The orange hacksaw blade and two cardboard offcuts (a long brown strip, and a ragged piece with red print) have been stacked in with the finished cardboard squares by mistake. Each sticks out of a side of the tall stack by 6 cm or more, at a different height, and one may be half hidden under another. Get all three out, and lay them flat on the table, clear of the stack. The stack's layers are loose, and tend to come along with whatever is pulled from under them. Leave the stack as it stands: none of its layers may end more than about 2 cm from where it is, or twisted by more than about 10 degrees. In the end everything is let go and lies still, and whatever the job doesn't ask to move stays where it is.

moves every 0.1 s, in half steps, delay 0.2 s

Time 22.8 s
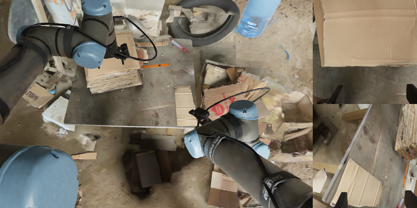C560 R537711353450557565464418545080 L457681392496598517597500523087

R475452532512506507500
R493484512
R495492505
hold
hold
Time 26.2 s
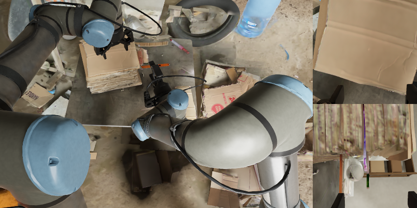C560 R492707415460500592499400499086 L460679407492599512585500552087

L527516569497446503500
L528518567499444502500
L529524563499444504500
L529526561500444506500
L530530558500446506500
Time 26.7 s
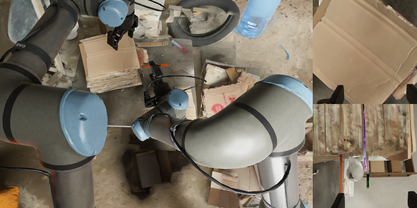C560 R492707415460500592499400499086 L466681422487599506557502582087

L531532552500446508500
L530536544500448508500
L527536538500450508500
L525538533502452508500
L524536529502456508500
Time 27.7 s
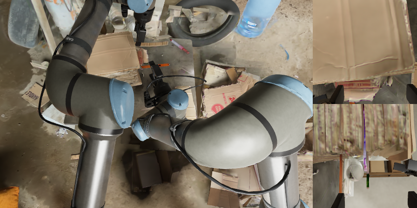C560 R492707415460500592499400499086 L478693440475597495485502599087

L505514505501490502500
L500510500
L501508502
L500504500
hold
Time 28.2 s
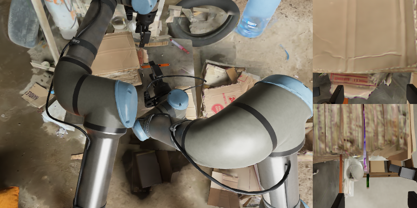C560 R492707415460500592499400499086 L480696441474596493475500597087

L499504498
L499504498
hold
hold
hold
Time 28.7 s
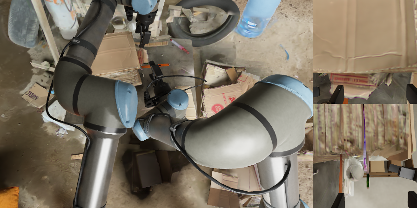C560 R492707415460500592499400499086 L480696441474596493475500597087

R492502510502500499460 L496512501499500502486
R487504520502500501460 L494522502499502504486
R482508526504500501460 L492528502499502504487
R485510523502500501471 L494526502499502504500
R489510520502500499487 L493516504
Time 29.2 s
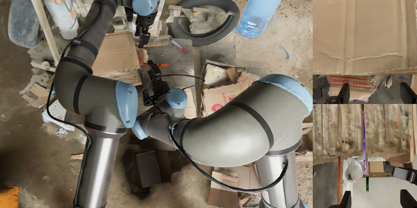C560 R491707417460498591500400498063 L479699441472596493475500597073

R492508517 L495514503
R494508516502500499494 L494516502501502502493
R494506516500500500494 L492516502499502502493
R494506516500500500494 L492512502499502502493
R493506514 L494506502
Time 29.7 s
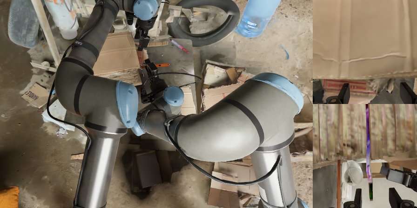C560 R488708421460497591500400497039 L478703441470595493476500597070

R495506512 L494512500
R495504512 L494510500
R497504511 L495502503
R497506511 L494502502501502502500
R500506506 L495498503
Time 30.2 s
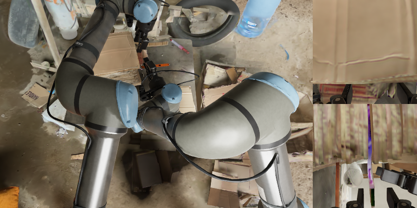C560 R487708424460497591501400497036 L478706441469595492477501597066

R500504506 L494500502
R499504504 L496502501
R498504507 L494502500
R500506506 L494498500
R500504506 L494496500
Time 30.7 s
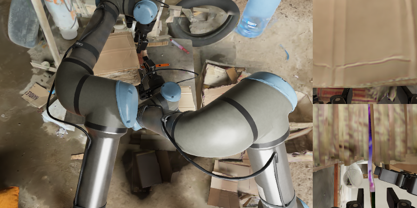C560 R486708425460497591501400497036 L477707441468594492478501598066

R500504506 L494498502
R497504505 L494498502
R499506504 L492498502
R499506504 L494496502
R500504506 L492496502
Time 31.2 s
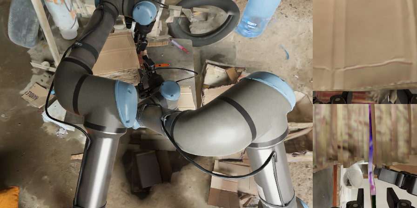C560 R485708427460497591501400497036 L476708441468594492478501598066

R500504506 L494498502
R500504506 L492498500
R499506504 L494498502
R499504504 L494496502
R501504502500500500464 L496496501
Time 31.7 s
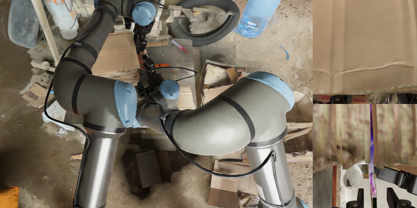C560 R485708428460497591501400497036 L475708441468594492478501598066

R501504502500500500464 L496496501
R502504501500500500465 L496496501
R502506501500500500480 L497494503
R502502499500500500495 L499496502
R500502500500500500495
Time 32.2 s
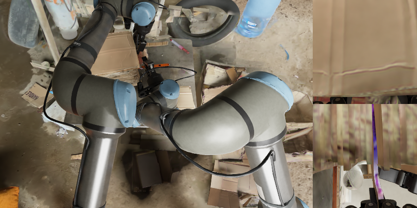C560 R485709428460497591501400497005 L475708441468595492478500598066

R500500500500500500495
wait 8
R511500503
R522500506
R532498510
R534498510
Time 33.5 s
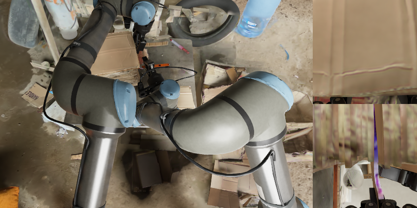C560 R485709428460497591501400496005 L475708441468595493478500598066

R534496510
R533498508
R531496508
R531496508
R532496510
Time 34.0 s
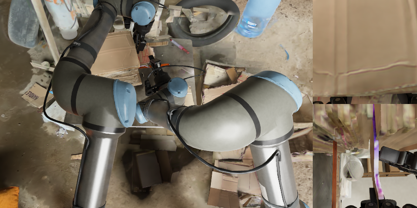C560 R493709431460497591501400497005 L475708441468595493478500598066

R532498510
R532498510
R531498508
R532498510
R534498510
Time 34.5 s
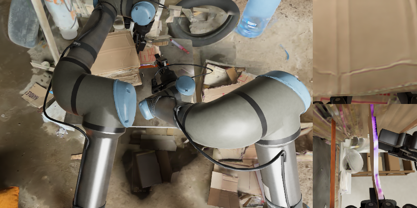C560 R500709433460497591501400496005 L475708441468595493478500598066

R534498510
R531498508
R529498509
R532498510
R532498510
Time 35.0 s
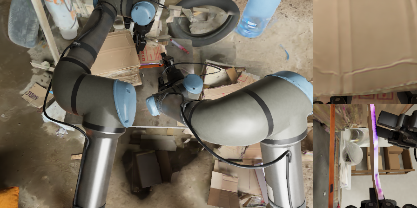C560 R507708435460497591501400496005 L475708441468595493478500598066

R532498510
R532500510
R532500510
R531502508
R525502508
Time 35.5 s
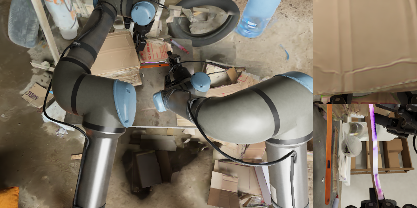C560 R514708437460496591501400496005 L475708441468595493478500598066

R549474497
R573444487
R562448485
R525476493
hold
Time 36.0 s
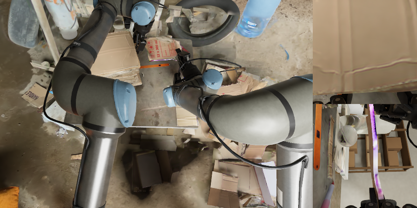C560 R525702437460496591501400496005 L475708441468595493478500598066

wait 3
R498504476493500498495
R492512415479500493495
R492520332460500488495
R506532262448500483495
R531542233446500477495
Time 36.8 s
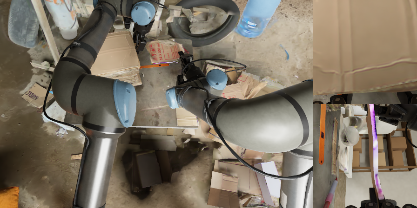C560 R526703427460505591498400505005 L475708441468595493478500598066

R551546250454500475495
R546532326468498482495
R525516417485500492495
R507502481
hold
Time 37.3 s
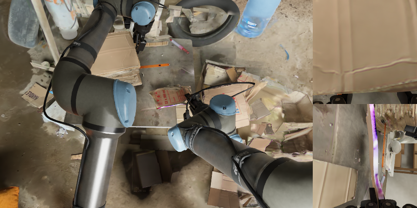C560 R533712378463542583483409538005 L475708441468595493478500598066

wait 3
R487500499
R476502496
R465506495
R467508494
R467510494
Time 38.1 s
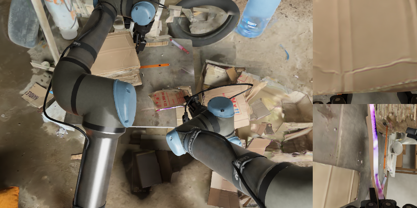C560 R532712377464542583483409539005 L475708441468595493478500598066

R469508494
R467510494
R469508494
R469508494
R470506496
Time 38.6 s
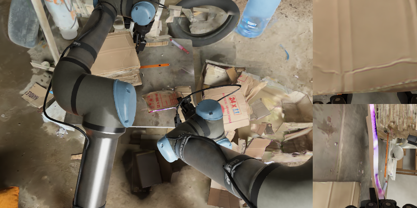C560 R524713375464542583483409539005 L475708441468595493478500598066

R468508496
R466508497
R465508495
R465508495
R467508494
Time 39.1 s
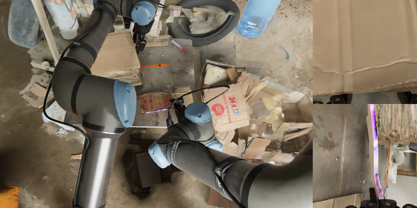C560 R517715374464542583483409539005 L475708441468595493478500598066

R470506496
R472510497
R475514499
R483516498
R489512499
